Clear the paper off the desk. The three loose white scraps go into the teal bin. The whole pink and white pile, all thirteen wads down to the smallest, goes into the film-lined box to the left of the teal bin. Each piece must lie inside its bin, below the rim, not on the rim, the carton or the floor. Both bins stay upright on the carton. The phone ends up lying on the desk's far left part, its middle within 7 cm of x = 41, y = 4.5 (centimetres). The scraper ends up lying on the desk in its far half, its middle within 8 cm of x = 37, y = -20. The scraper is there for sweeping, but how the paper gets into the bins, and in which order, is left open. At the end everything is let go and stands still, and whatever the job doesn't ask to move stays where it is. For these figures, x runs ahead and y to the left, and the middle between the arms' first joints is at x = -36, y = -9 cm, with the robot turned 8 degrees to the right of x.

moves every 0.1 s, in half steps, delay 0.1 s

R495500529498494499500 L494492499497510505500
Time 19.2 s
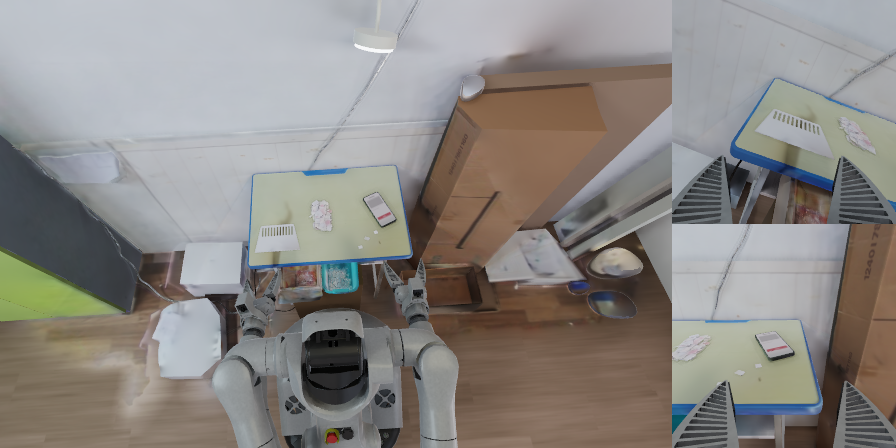C562 R554808373495536593600501505119e543760212 L427815363497540592593467517119e448758204

R490500559496488498500 L486486496496522509500
R485494570498486499500 L494482499496524509500e416508496
R483490574500486500495 L495482502496524509500e403504499
R483490578498486499495 L494482499495528511500
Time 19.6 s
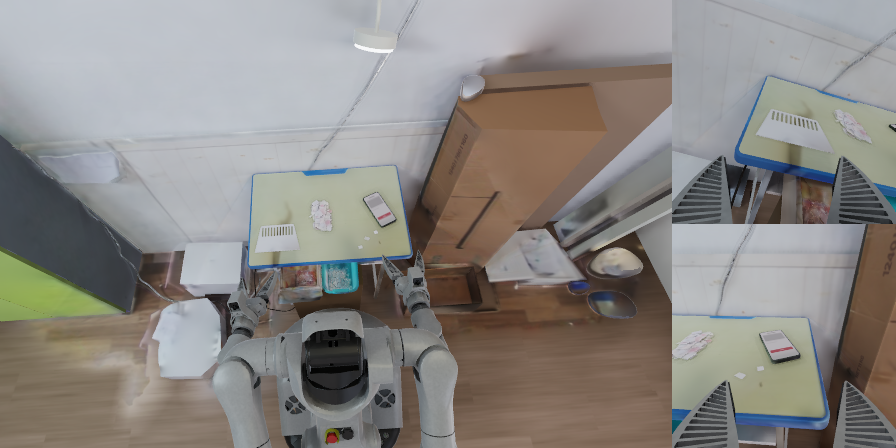C562 R553810382488539591599501512118e548776221 L423813362506543590596474507119e439759204

R487492575498486499500 L496482500495526511500
R487492575498486499500 L496482500494524508500
R487494575498486499500 L496482500494526508500e419500517
R488492572499488497500 L496484500496526509500e416492518
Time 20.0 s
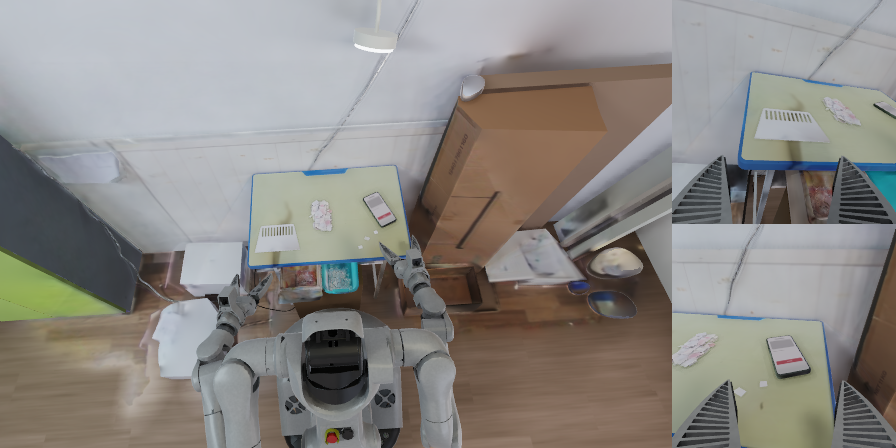C562 R550810396480542589598501522114e556795242 L421809362518548586598481491119e424760206

R489492575499488497493 L493488497495526511500
R487494575496486498493 L491488496493526510500
R490494573496486498500e555520608 L490488498493524510500
R492492574499486497500e554510601 L490486498493526510500
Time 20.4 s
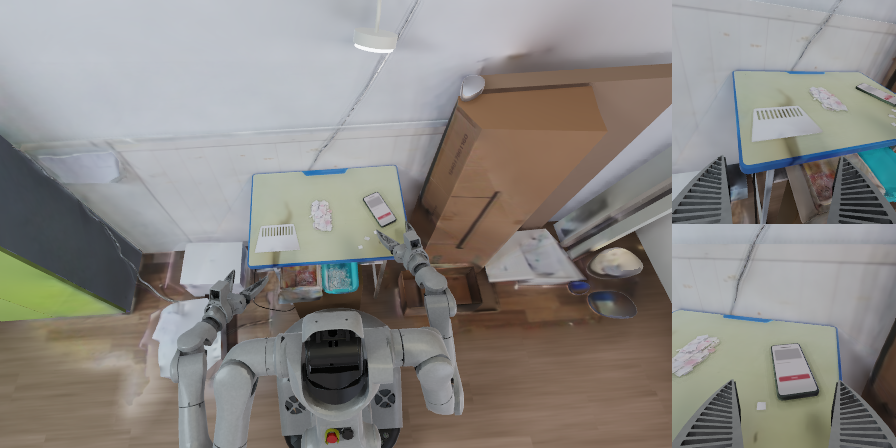C562 R547810410472544585595501531107e564803264 L418806361528553580596488474119e409758210

R497496576497488496500 L489484495493526510500
R487498569496488498500 L489486495495524511500e434460527
R487502569498488499494 L489486495495524511500e438456528
R486510567498488499494 L489486495493526510500
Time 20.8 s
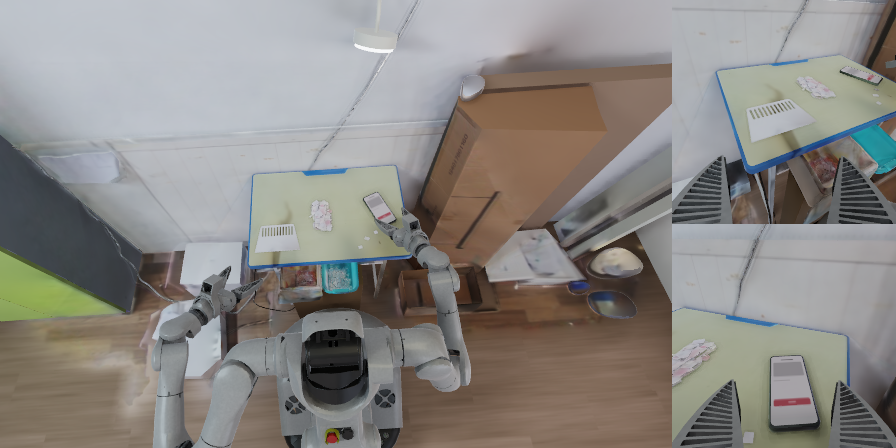C562 R545810424466547581592500539105e573804283 L415803360537558573591494459119e396752216

R490508564499488497500e536484565 L490486498494524508500
R494500541499492497500e529486542 L494492499497514505500
R496508527 L494494499497512505500
R492522521 L490492498497512507500
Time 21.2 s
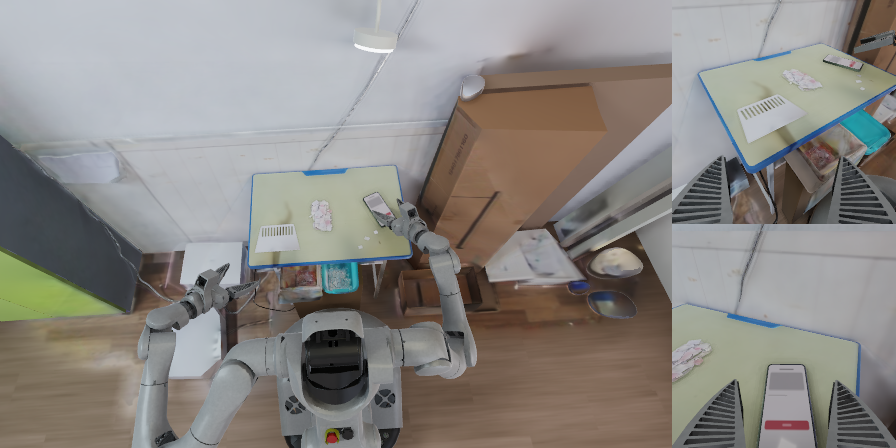C562 R543813433461548578589500545101e578802293 L413800360543562565585496447119e387746221

R496524518 L489492499497512505500
R499518517 L494496499498510504500
R498514514 L494496499500508504500
R499512511 L494496499500506504500
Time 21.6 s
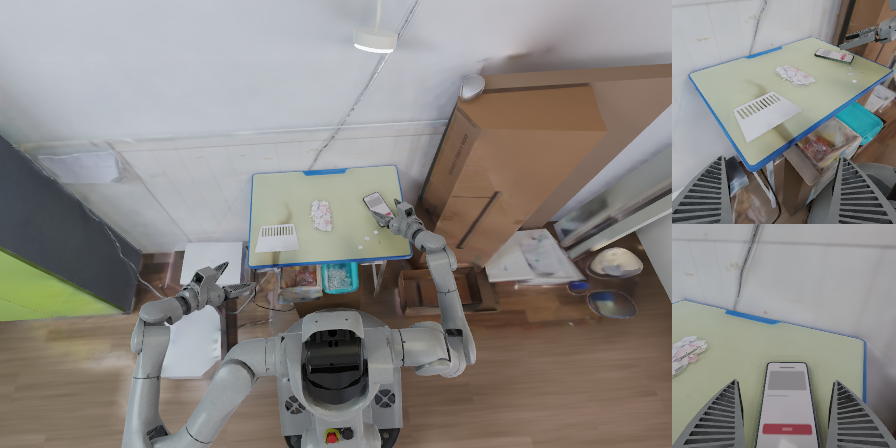C562 R542817436460549578589500545101e577802294 L412799359546565561581498441119e383743224

R498510508 L496498500
R498508508 L496498498498504504500
R498508508 L496498498
R498508510 L494498499499504502500
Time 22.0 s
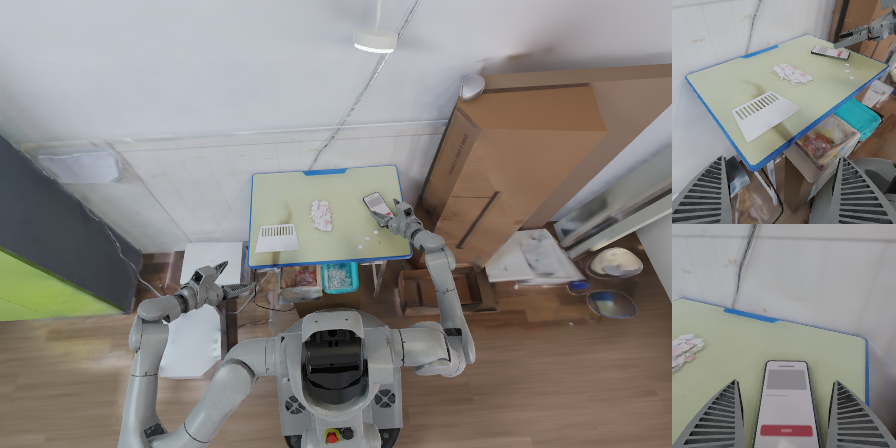C562 R541819438461549578589500545101e577802294 L411798359546566559579500439119e382741225

R498508508e507498503 L494498499499504502500
R499504506e508496502 L496498500
hold
hold
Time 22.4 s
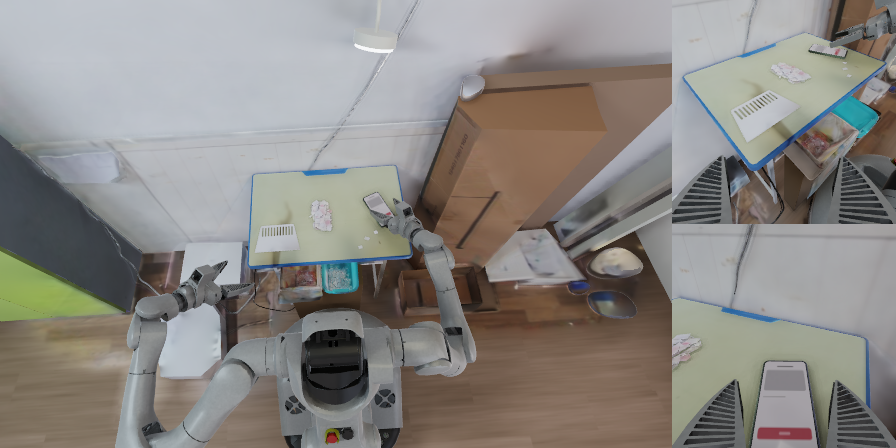C562 R541821439461548578589500545101e578802294 L411798359547566558578500437119e381740226

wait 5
R501518498500498500500
R501538498
R501546494
R501542494
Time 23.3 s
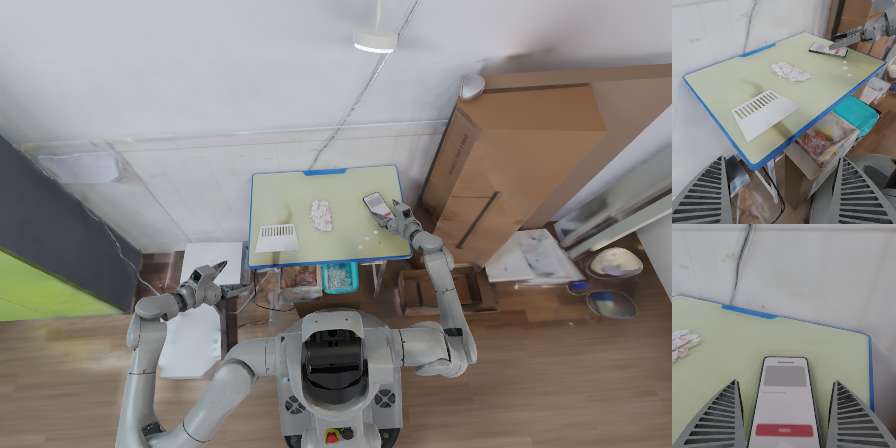C562 R541825439460548578589499546101e578802293 L411798359547567558578500437119e381740226

R500532496
R499524497
R499514497
R499510497
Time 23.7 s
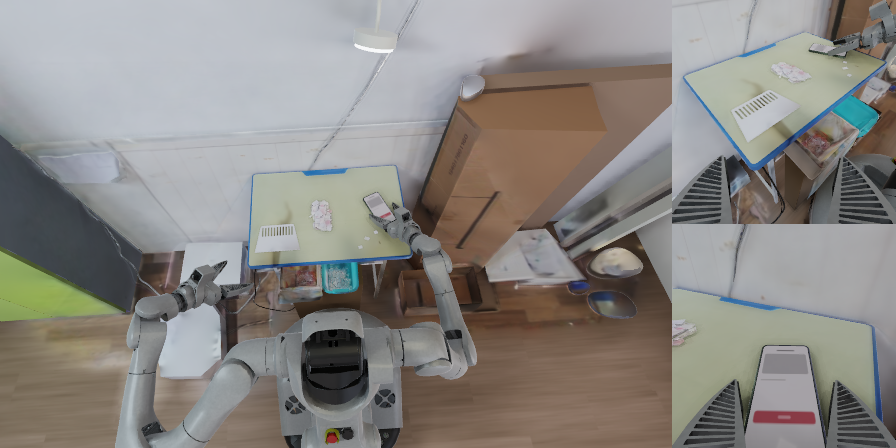C562 R541830439460548578589499546101e577802291 L411798359547567558578500437119e381740226

R499508497499500502492
R500506496499498502492
R500504496500498500484
R503502499500500500484
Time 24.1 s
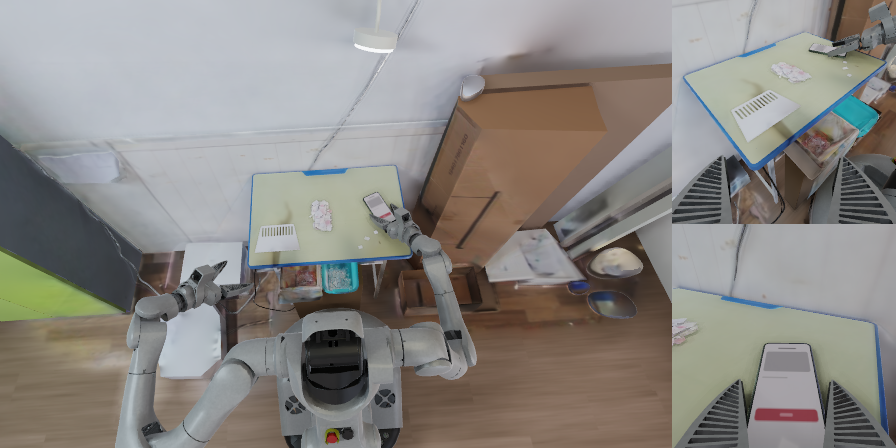C562 R541831439459548578589500546089e577802291 L411798359547567558578500437119e381740226

R503502499500500500484
R503502499500500500487
R503502499500500500488
R503502499500502500492
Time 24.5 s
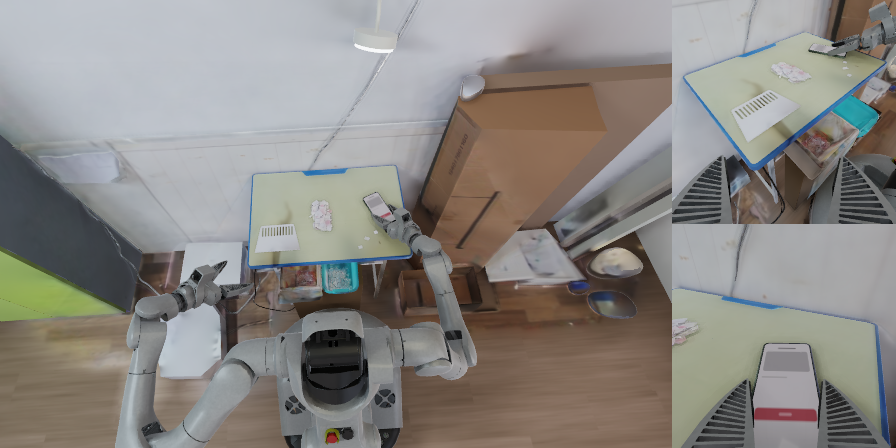C562 R541831439459548578589500546076e577802291 L411798359547567558578500437119e381740226

R503502499500502500492
R501494498498500499492
R501486498
R500460500
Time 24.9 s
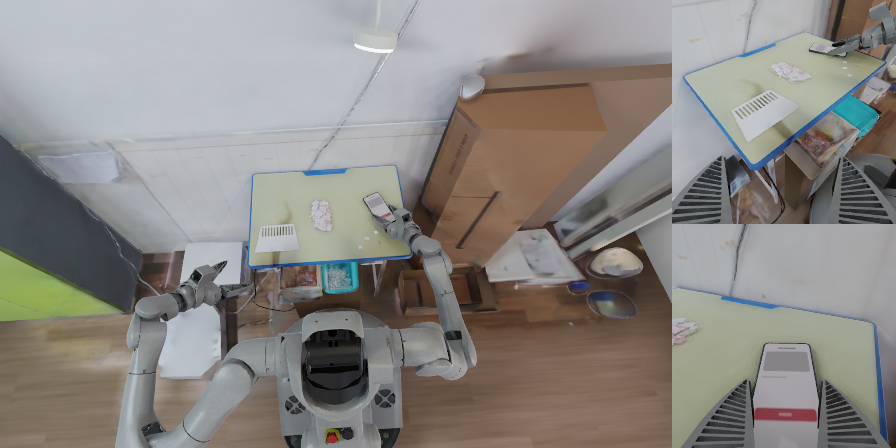C562 R541831438460548578589500546076e577802291 L411798359547567558578500437119e381740226

R496434503
R496448505
R496476505
R496490503
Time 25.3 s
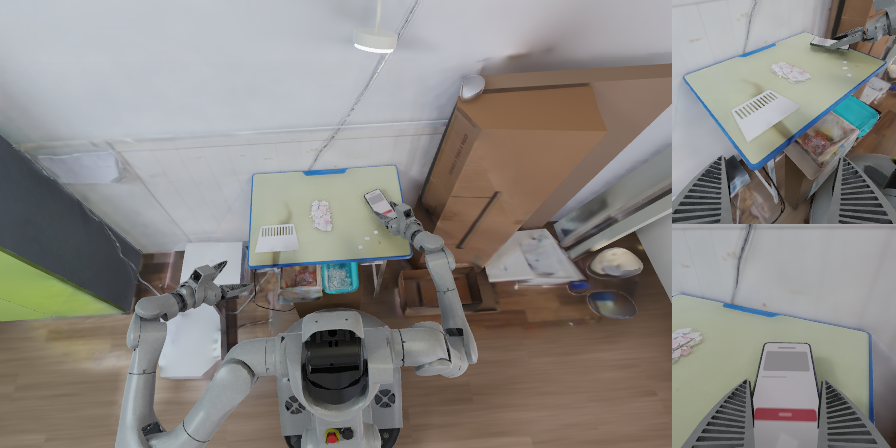C562 R541823438460549577589500546076e578802294 L411798359547567558578500437119e381740226

R496490503
R499494502
hold
hold
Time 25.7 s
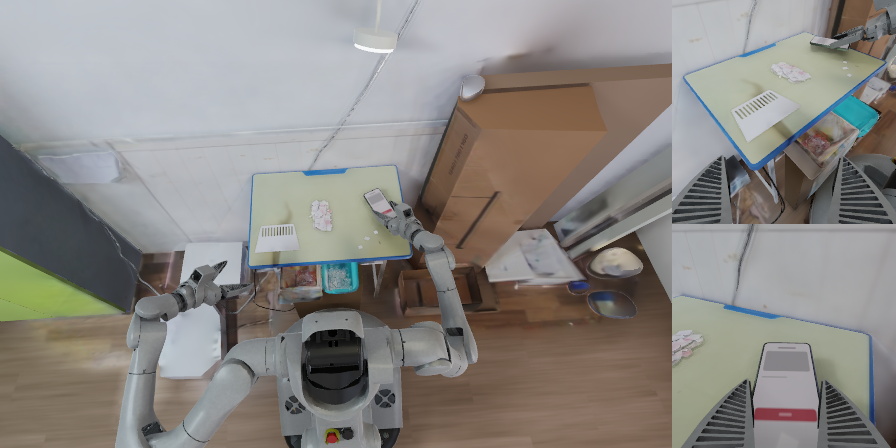C562 R541822438459549577589500546076e578802294 L411798359547567558578500437119e381740226

R471490506
R444480511
R426476512
R451480510
R449488509502498501490
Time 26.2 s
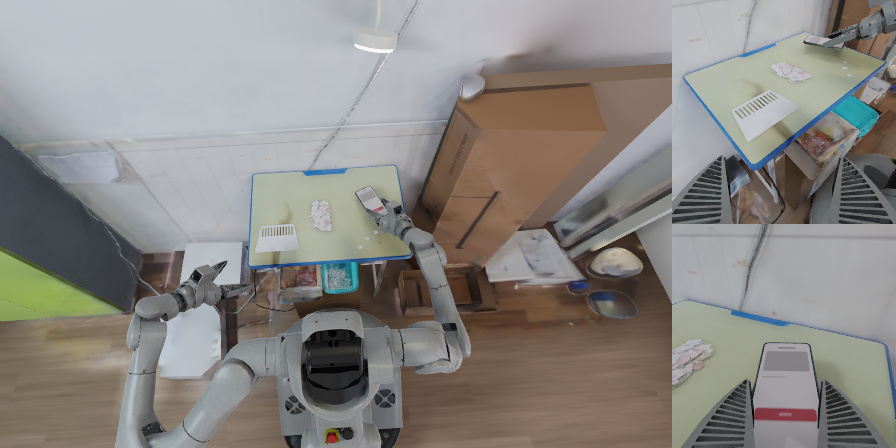C562 R531819440459549577589500546076e574803298 L411798359547567558578500437119e381740226

R437494512
R425494513500496500490
R451492510
R453498511500496500490
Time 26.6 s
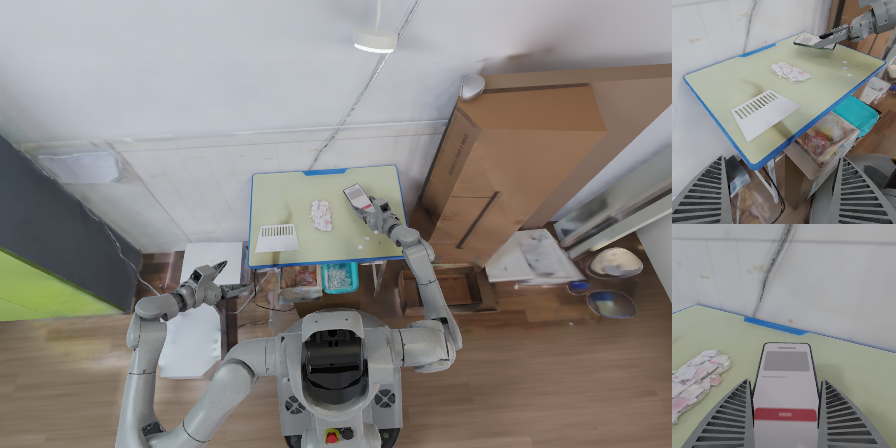C562 R519818442458548577588500548076e568803303 L411798359547567558578500437119e381740226

R439504513500496500490
R427502514500494500490
R453500511e489496519
R453500511500496500490
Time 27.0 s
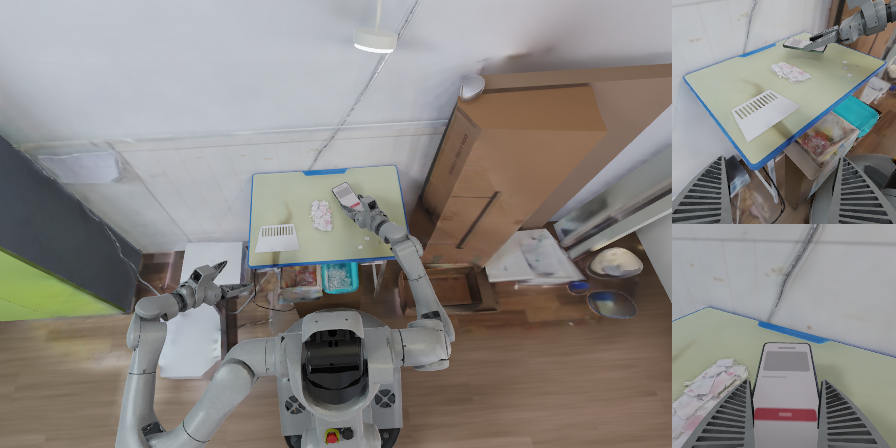C562 R507818444455548575586500551076e563803307 L411798359547567558578500437119e381740226

R439502513
R424498515502494501490
R450498512
R452496513502496501490
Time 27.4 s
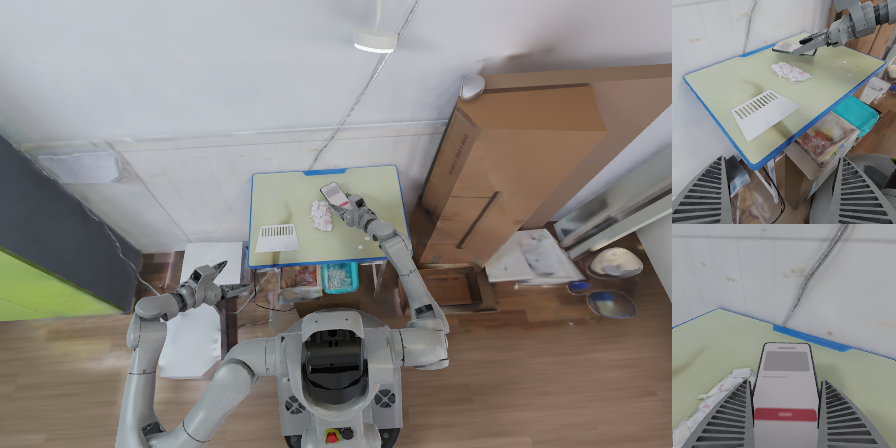C562 R496819446453548574584500554076e559803311 L411798359547567558578500437119e381740226

R438498515
R424498515500494500490
R448496511
R449494514502496501490
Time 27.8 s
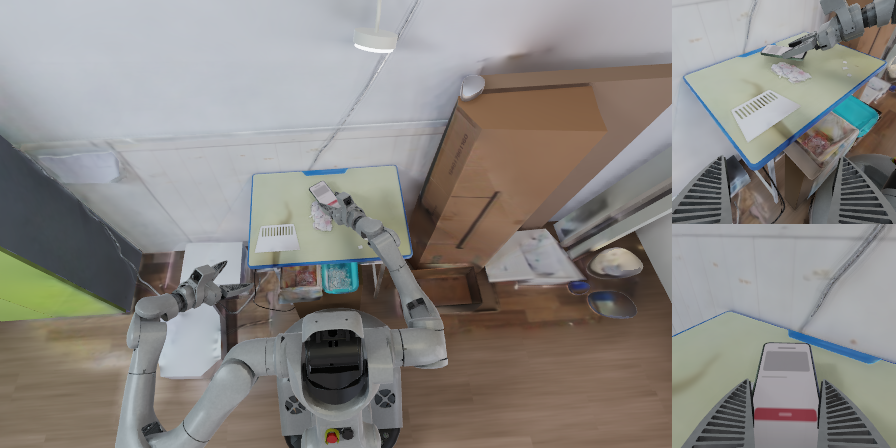C562 R484819448451549572583500556076e553802315 L411798359547567558578500437119e381740226

R434498513502496501490
R423498514502494501490
R448496513
R449494514502496501490
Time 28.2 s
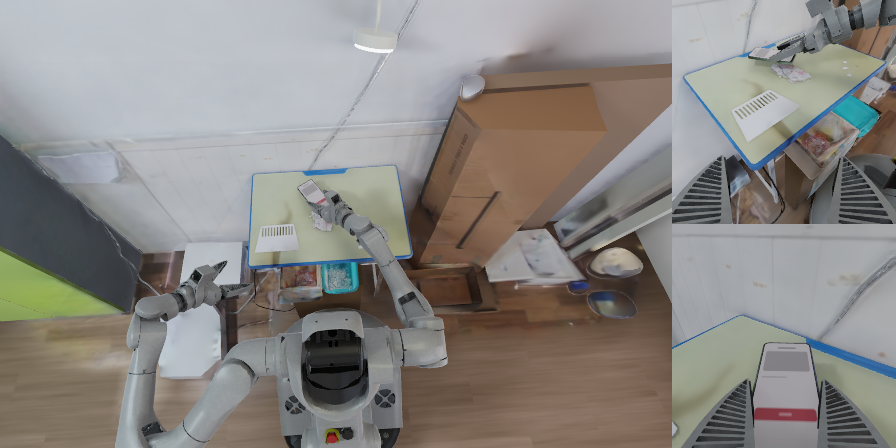C562 R472819450449548571581500559076e548800319 L411798359547567558578500437119e381740226

R436498514500496500490
R423496513500494500490
R447494510
R446494512502496501490
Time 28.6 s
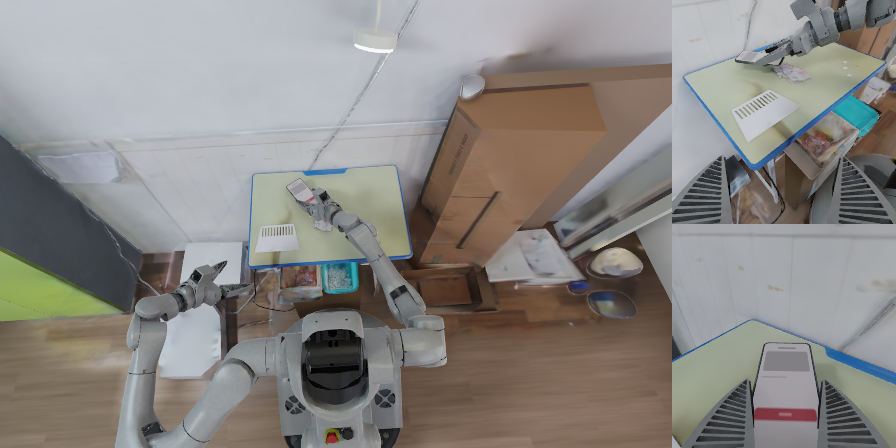C562 R461819452446549569579500561076e542797323 L411798359547567558578500437119e381740226

R434498513502494501490
R421496513502494501490
R447496510
R445494509502496501490
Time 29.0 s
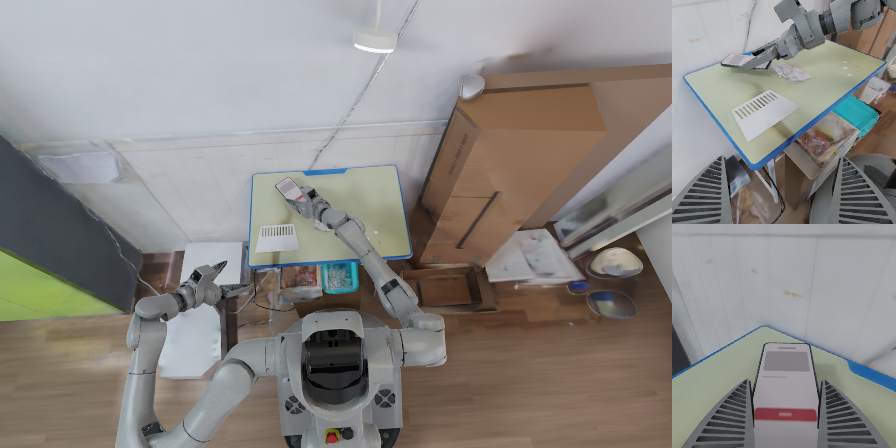C562 R449820454444548567577500564076e535794327 L411798359547567558578500437119e381740226

R435500511500494500490
R422496512500494500490
R445494509
R446506508502494501490
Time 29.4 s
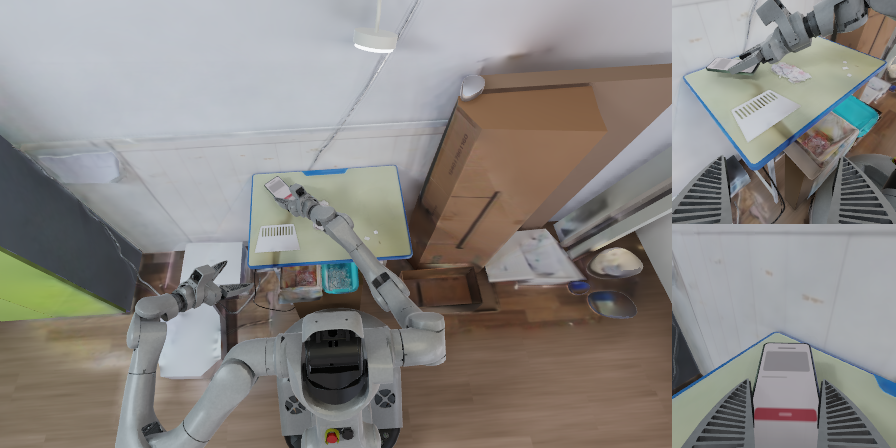C562 R438820456442549566575500566075e529789330 L411798359547567558578500437119e381740226

R440524509502494501490
R452516504
R475524501
R489542499
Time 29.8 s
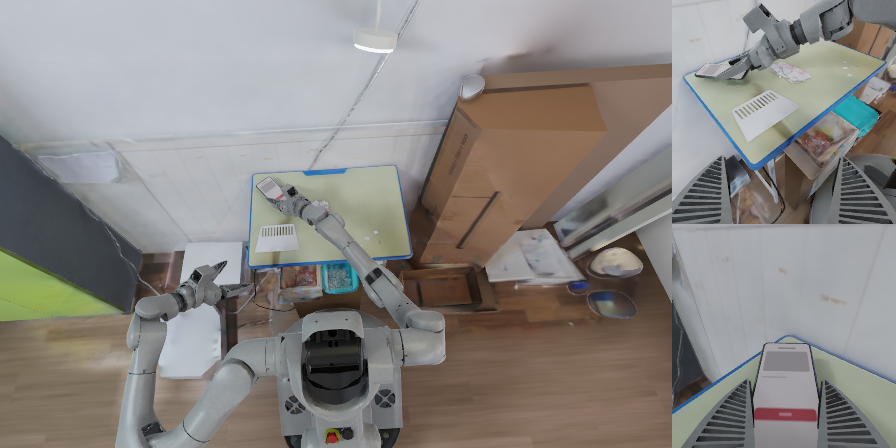C562 R429824458441548565574501567075e524786332 L411798359547567558578500437119e381740226

R493540497
R494526493
R493516492
R493516492
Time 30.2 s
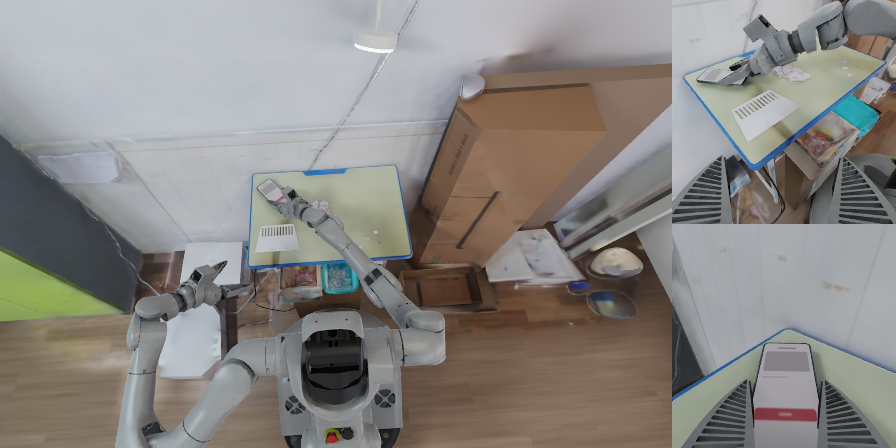C562 R429829459441548565574500567075e524786332 L411798359547567558578500437119e381740226

R494512495501498498524
R494506495501498498524e507500503
R494504495500498500517e507500503
hold
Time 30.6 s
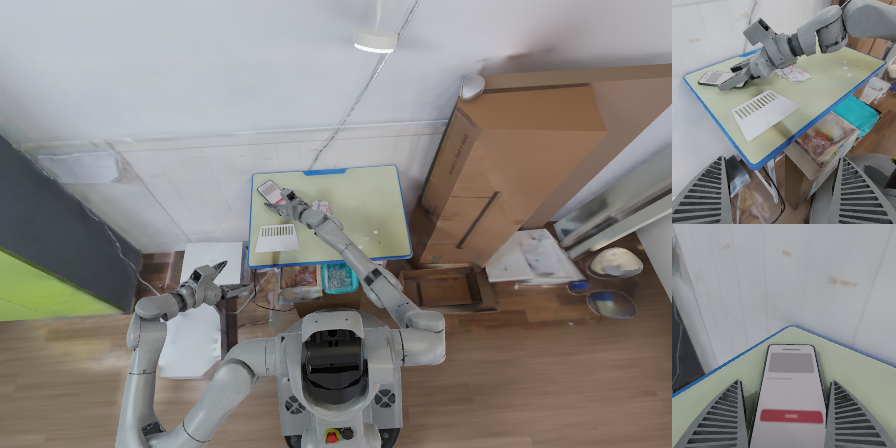C562 R428830458440548564573500568096e524786332 L411798359547567558578500437119e381740226

R501504498
R499504497
R499504497
R499490497
R499476497
R501436498500500500513
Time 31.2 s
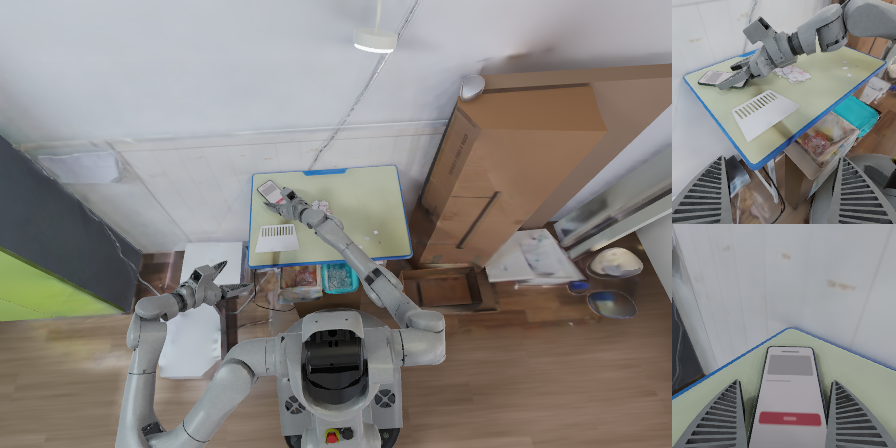C562 R428829458440548564573500568097e525786332 L411798359547567558578500437119e381740226

R502400501500500500513
R519416483500500500513
R534450465500500500507
R539484459
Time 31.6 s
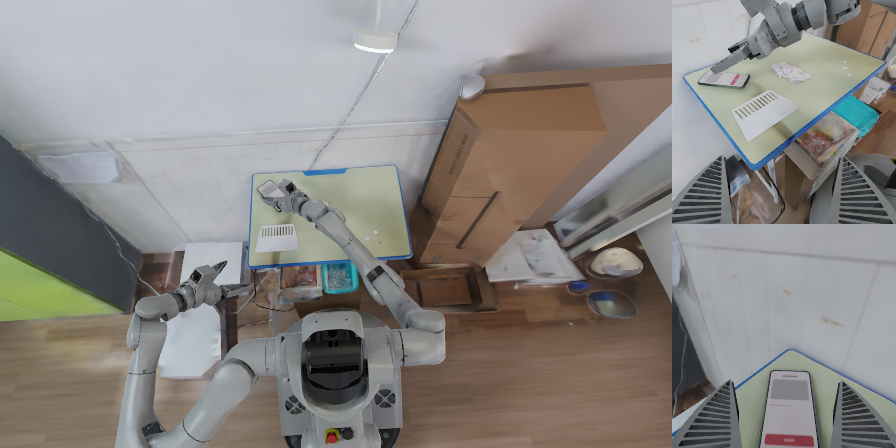C562 R430813456440547564573500568112e526786334 L411798359547567558578500437119e381740226

R524498474
R519498478498500499507
R521494479498500499507
R521494479
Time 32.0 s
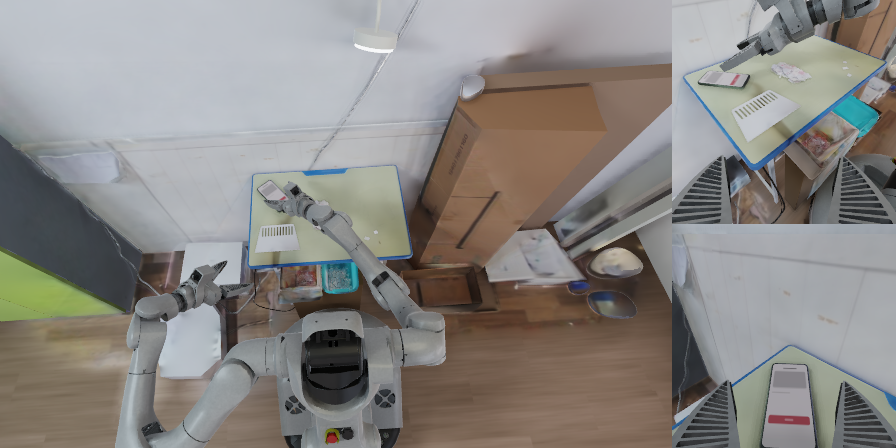C562 R435810450440548564573500568117e530789331 L411798359547567558578500437119e381740226

R517496482
R514498484
R512500488
R510500489
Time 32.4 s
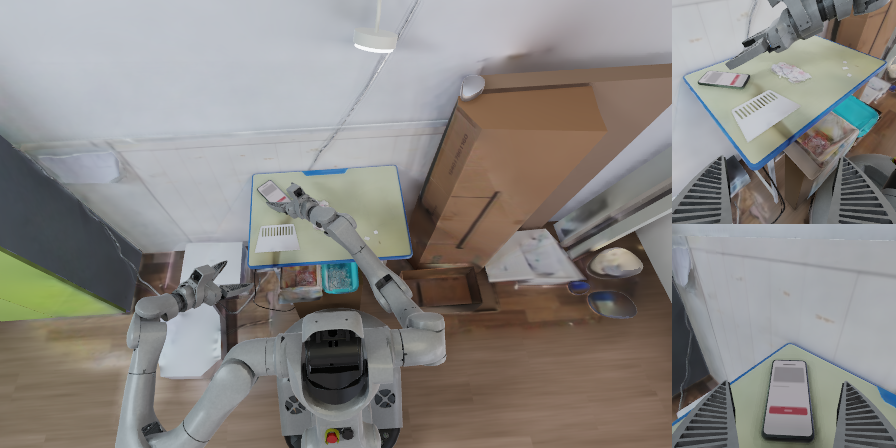C562 R438809447440548564573500568118e532791329 L411798359547567558578500437119e381740226

R510500489
R510500489
R509500491
R508500493
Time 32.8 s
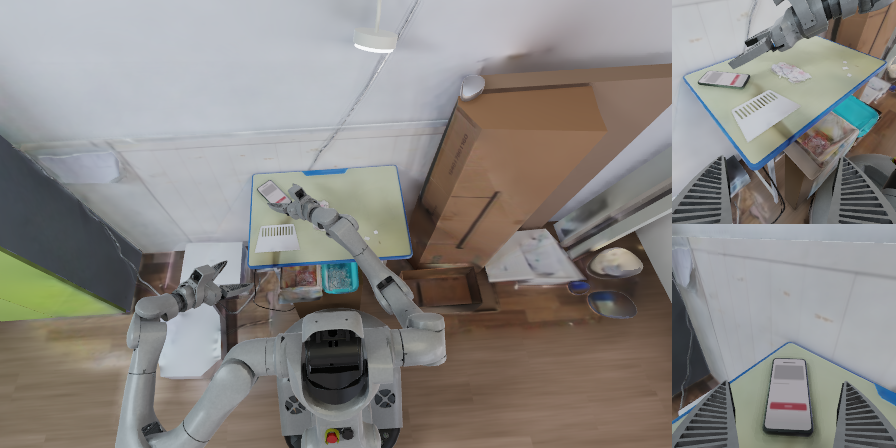C562 R439808446440548564573500568118e533792329 L411798359547567558578500437119e381740226

R505502494
R504504497
R504504497
R503504499
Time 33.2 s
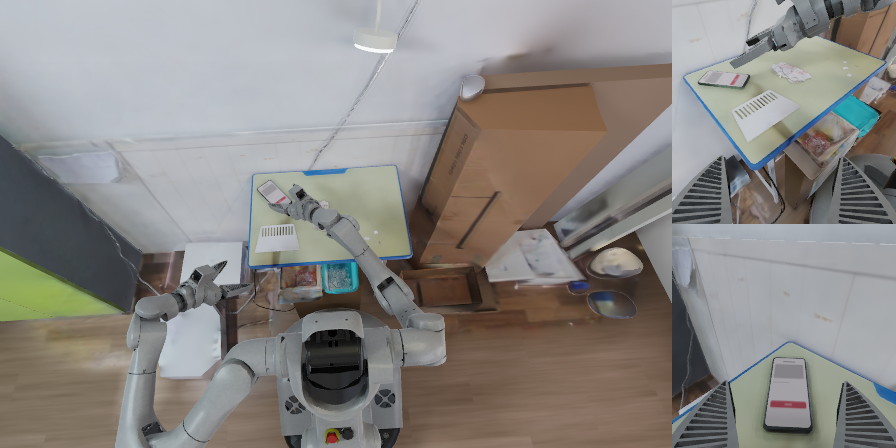C562 R440808445440548564573500568118e533793328 L411798359547567558578500437119e381740226

R501504498
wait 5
R511498472511500510493
R522496444521500517493
R525508441519500516500
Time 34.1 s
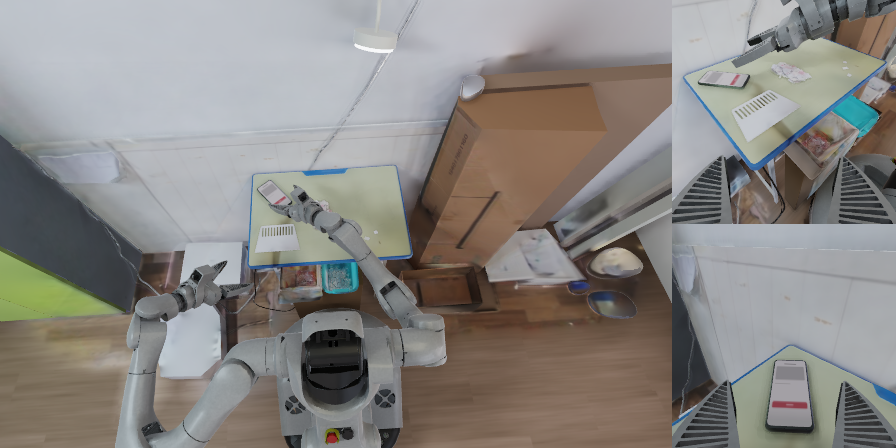C562 R441806442438542566573500568114e537796323 L411798359547567558578500437119e381740226

R523510438520498514494
R523504431524498516494
R519506436520498514500
R520508434521498512492
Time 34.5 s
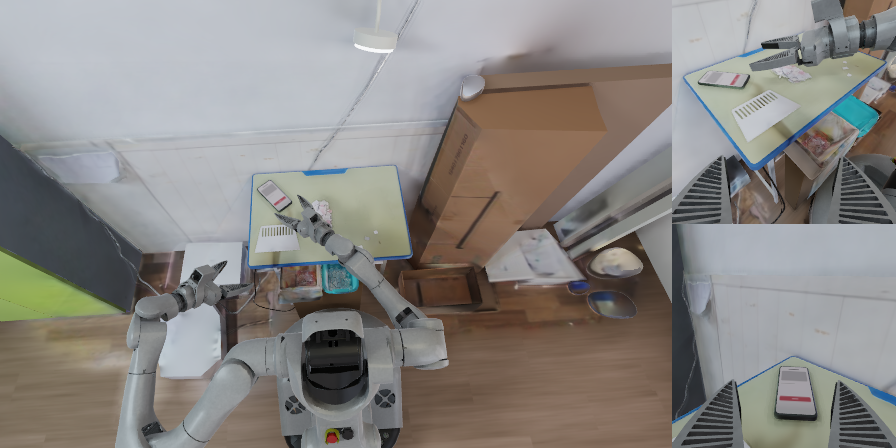C562 R447806431435524572573497568105e550805303 L411798359547567558578500437119e381740226

R521500428525498512492
R518504429522498510500
R518504429523500507491
R517500426525502503492
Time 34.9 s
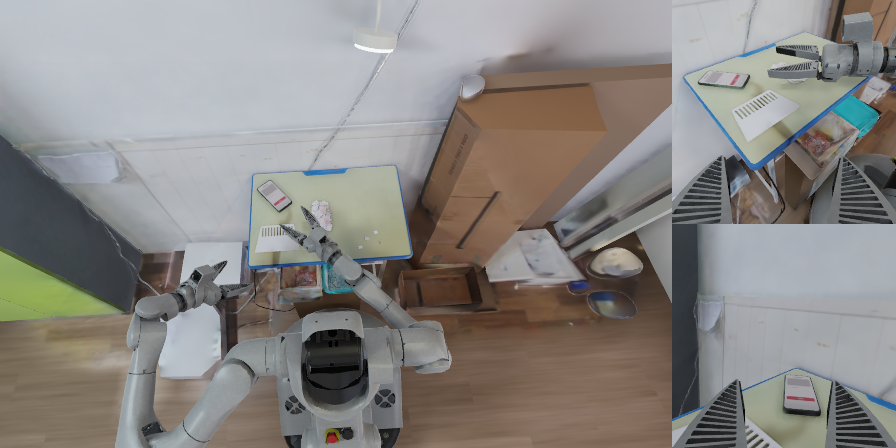C562 R451805419433507574574491567095e559807287 L411798359547567558578500437119e381740226

R516504424523502502500
R513502425525504494489
R512502424526506488492
R506498436520504490495e513490449
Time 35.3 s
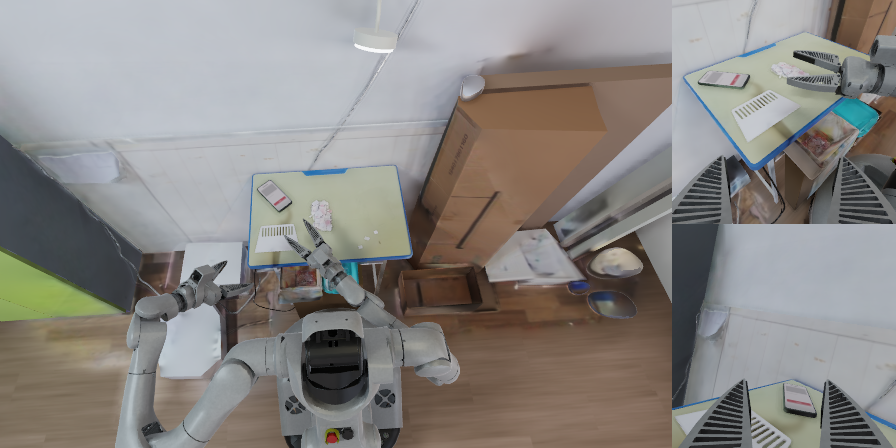C562 R455805405436494577576477561080e566805274 L411798359547567558578500437119e381740226

R499496442517506482490e506490450
R497494441517510473492
R492498447513512468487
R487500461507514466491
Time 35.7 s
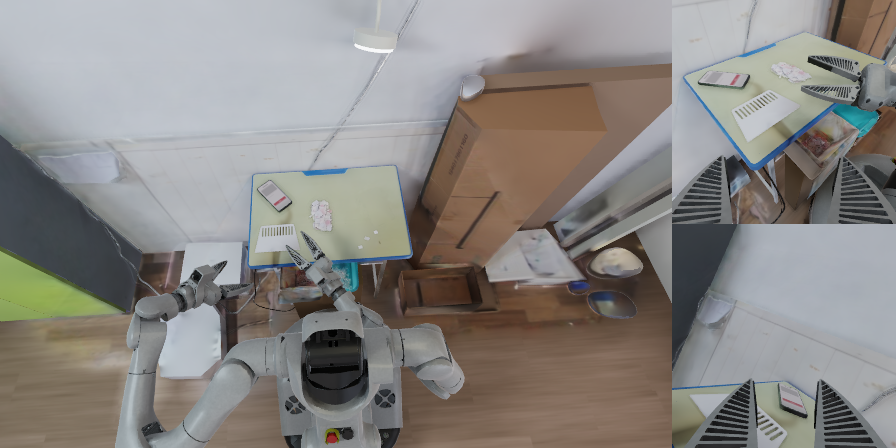C562 R455804393440494579573457553066e567803265 L411798359547567558578500437119e381740226

R483498474503516466486
R481498484498516466491
R474500499489514468485
R472498513483516470490
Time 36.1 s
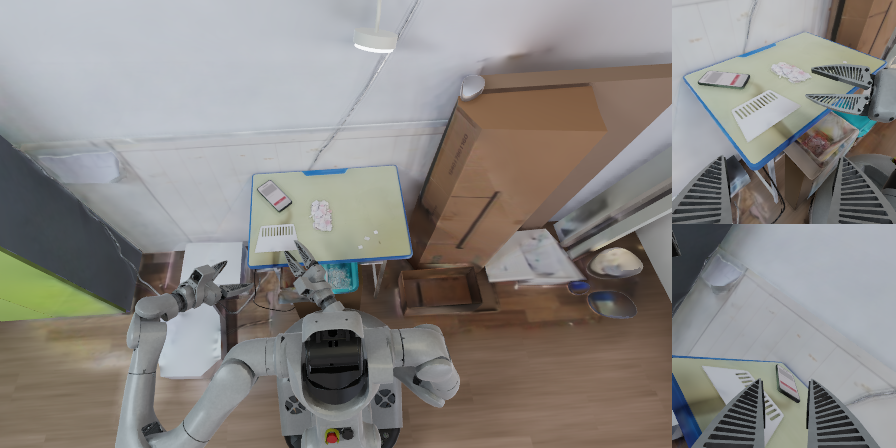C562 R452807388448509585564438545046e560803260 L411798359547567558578500437119e381740226

R469498532475512482484
R464504543468510489489
R464504547465506499486
R464502549464502510492e397488560
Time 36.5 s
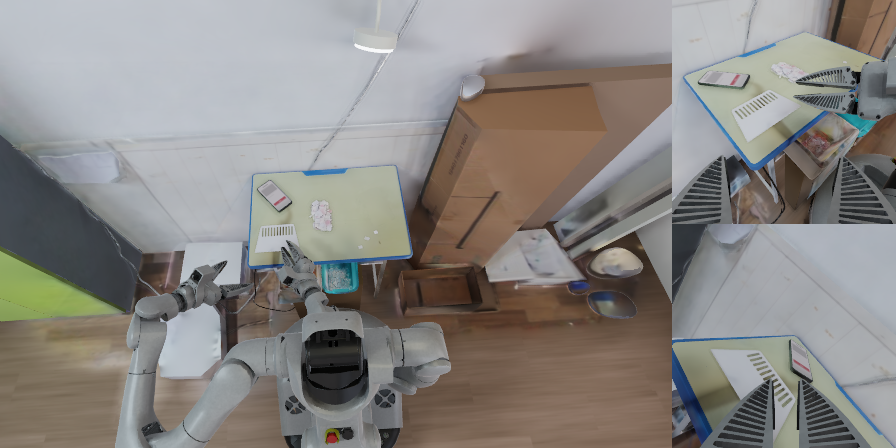C562 R446811393457533584559440554024e541805268 L411798359547567558578500437119e381740226

R470504550465498514489e410482546
R468506540465498519493
R471510544468498520494
R469518547469496523500
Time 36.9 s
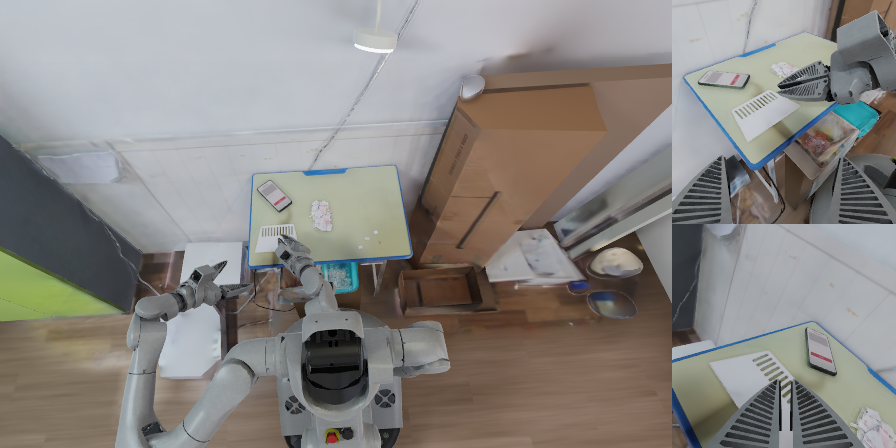C562 R441814402453550573564462567010e524802279 L411798359547567558578500437119e381740226

R472520544472496522500
R473514538478496518500
R477510531483496516500
R483500518493496510500
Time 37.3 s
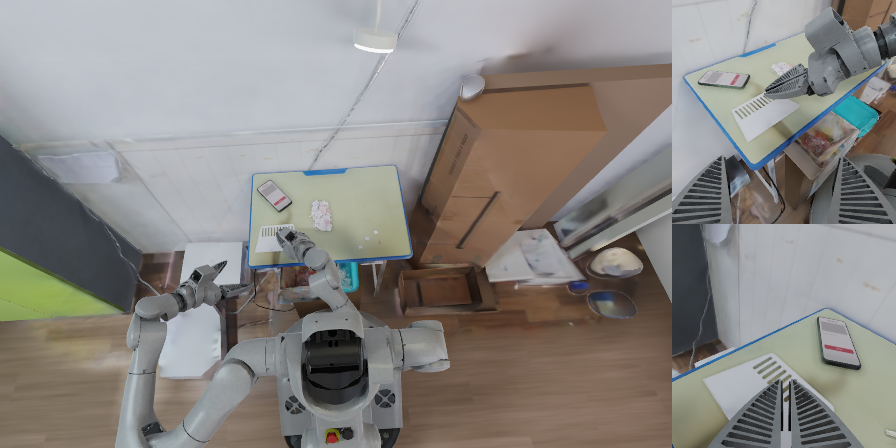C562 R437820410445556562567486573007e517799289 L411798359547567558578500437119e381740226

R484502510497496507495
R484508510495498506495
R486510511495498506500
R487504509497498505500
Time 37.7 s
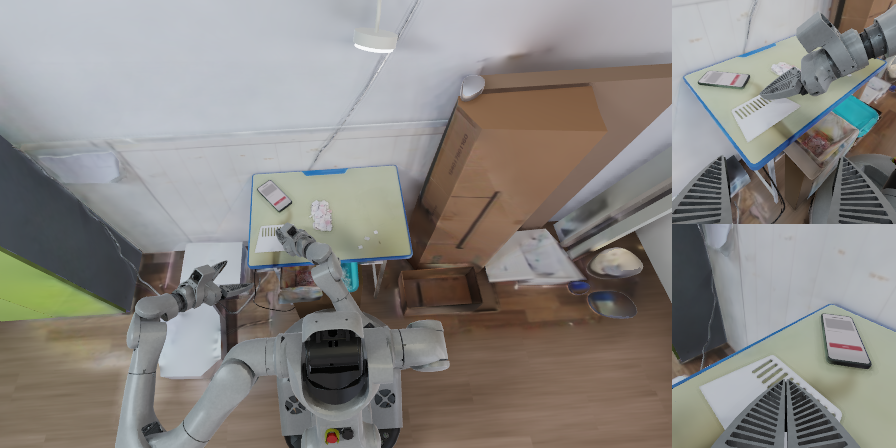C562 R435823413441556558567493574000e515797291 L411798359547567558578500437119e381740226

R489502508498498504500
R490502506498498504500e509502519
R492500507497498505500e510504520
R501506512
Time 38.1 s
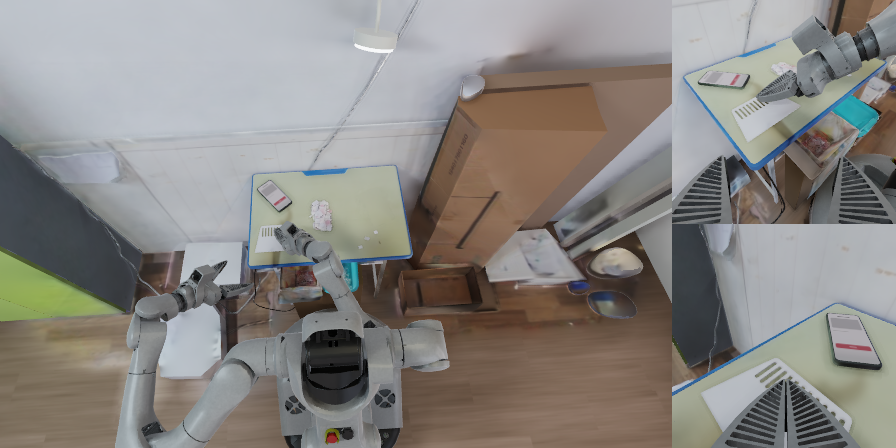C562 R433824414438555556566498575000e515797293 L411798359547567558578500437119e381740226

R498506510497500501500
R495500506
R494494504
R495494502e507504508
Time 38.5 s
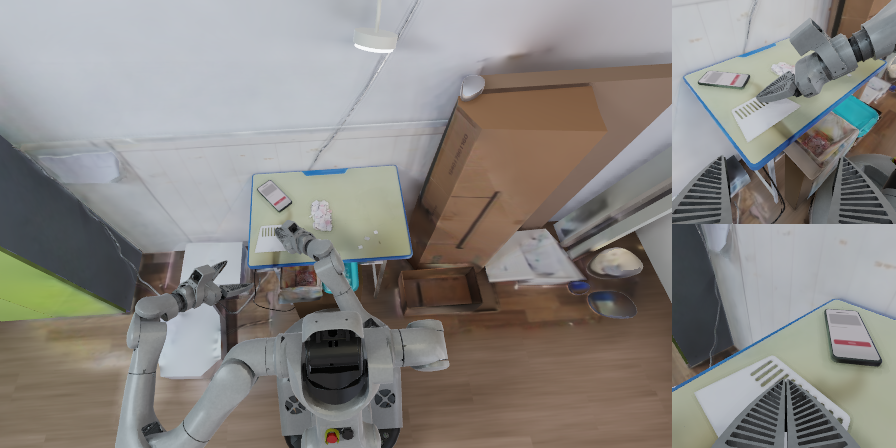C562 R434826415438556555567499575000e515797295 L411798359547567558578500437119e381740226

R496494503e509504509
R501496503
R497494501
R496496500
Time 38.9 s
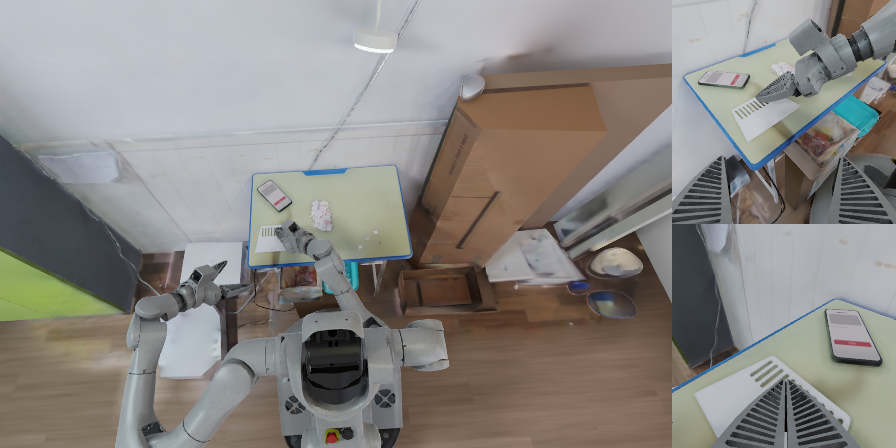C562 R434826415438556555567500575000e516797296 L411798359547567558578500437119e381740226

R496496500
R497496501
hold
hold
